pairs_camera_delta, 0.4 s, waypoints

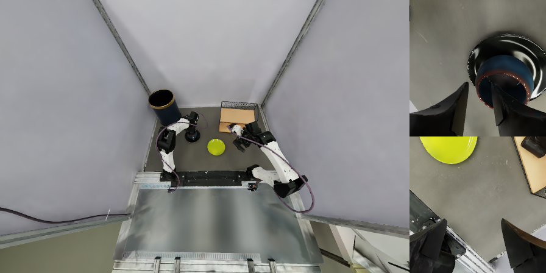R 262 47 819, -30 8 95, 61 -75 26, 88. L -146 -54 1061, -14 7 99, 93 36 10, 37. Camera 962, -4 -49 -87

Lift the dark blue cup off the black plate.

L: position x=-6 y=+15 z=+17 rotation rx=-1.1 ry=-0.4 rz=-0.6 grip=-1
